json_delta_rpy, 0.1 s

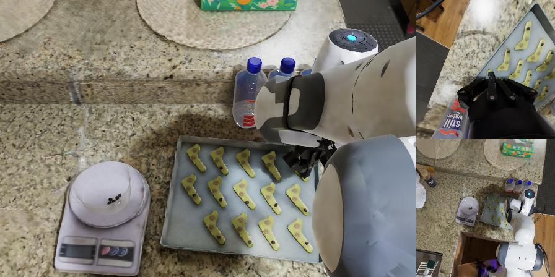R 481 -209 30, -1 1 -100, -15 99 1, 0. Camera 90 180 812, 55 -24 -80, -37 -93 2

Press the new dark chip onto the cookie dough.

{"arm": {"position": {"x": 0.6, "y": -0.3, "z": -2.1}}}
